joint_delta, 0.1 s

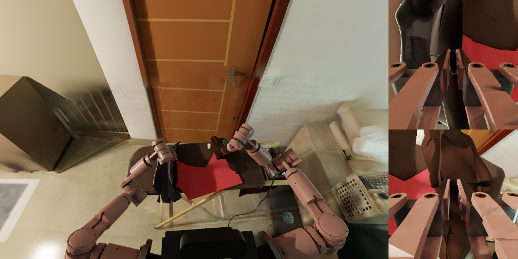R joints -15 82 60 -83 28 121 24, 505 -178 212, 46 -7 -88, 33 -91 25, 10. L joints -146 -101 124 -86 -24 114 -61, 500 148 140, 26 -11 -96, -4 -99 10, 8. Camera -58 46 1129, 62 -4 -78, -7 -100 -1

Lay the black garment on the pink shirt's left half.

R423492470461485455525490 L500452502485508493455492
